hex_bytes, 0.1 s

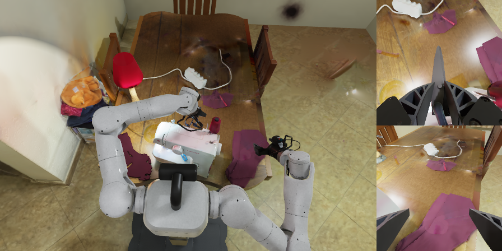R 413 1005 519, -27 61 74, 94 2 34, 89. L 59 948 660, 19 90 39, 89 0 -45, 24. Camera 1272, 2 85 53, 100 -3 0

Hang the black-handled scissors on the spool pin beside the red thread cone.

80080080080080080001482281484180D7CE81CFFF
